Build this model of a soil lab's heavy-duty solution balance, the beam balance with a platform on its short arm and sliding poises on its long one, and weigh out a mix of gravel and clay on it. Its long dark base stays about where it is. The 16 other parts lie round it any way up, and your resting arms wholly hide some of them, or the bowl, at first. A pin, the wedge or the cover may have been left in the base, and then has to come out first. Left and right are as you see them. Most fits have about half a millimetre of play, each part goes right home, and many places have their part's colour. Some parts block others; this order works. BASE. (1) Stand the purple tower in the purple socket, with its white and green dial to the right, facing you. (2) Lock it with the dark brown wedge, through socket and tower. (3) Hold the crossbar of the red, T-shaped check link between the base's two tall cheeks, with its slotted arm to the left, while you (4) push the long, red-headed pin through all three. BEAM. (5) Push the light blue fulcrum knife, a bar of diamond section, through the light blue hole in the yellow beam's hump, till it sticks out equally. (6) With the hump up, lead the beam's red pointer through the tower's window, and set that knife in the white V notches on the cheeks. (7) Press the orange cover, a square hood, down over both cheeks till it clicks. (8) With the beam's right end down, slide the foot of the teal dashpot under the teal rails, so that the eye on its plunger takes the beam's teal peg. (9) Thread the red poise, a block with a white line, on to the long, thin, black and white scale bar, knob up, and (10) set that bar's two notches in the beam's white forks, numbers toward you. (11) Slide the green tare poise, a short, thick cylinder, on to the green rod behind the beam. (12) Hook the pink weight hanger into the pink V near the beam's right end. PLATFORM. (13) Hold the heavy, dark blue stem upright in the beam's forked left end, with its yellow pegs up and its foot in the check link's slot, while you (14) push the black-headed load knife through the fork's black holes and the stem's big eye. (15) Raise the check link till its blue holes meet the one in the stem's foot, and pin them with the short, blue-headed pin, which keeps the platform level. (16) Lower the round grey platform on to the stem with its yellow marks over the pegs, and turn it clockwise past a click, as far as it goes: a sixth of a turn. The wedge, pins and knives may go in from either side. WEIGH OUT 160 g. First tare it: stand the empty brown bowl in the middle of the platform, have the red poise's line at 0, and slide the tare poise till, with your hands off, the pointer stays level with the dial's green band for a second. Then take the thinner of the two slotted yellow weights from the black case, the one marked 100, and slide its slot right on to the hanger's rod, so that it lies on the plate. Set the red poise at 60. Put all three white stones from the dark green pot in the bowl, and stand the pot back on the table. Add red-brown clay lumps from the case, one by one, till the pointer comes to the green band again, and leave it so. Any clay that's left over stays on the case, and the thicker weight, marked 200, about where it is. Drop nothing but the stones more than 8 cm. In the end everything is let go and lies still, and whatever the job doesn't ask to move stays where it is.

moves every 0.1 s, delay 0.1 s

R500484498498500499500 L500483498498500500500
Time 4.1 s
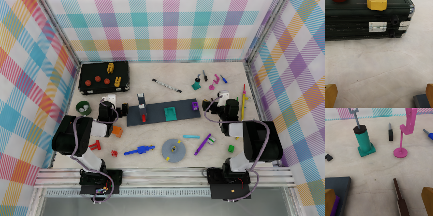C561 R569722389480541589598511517093 L433731386503549587600495500093

R499469496495501499500 L500466496495500500500
R500447495493501498500 L499444494494500500500
R501430497493502497500 L499429496493500500500
R505436486486503496500 L494437483486500501500
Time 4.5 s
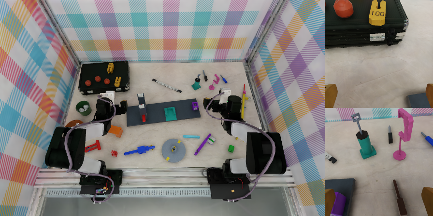C561 R569712388481543588598512516093 L433718386503550587600495500093

R510453472478503495500 L489453469478500502500
R517470457472504494500 L482467455473500502500
R522478447469504493500 L478472446471501502500
R523485446470504493500 L479478445472502502500
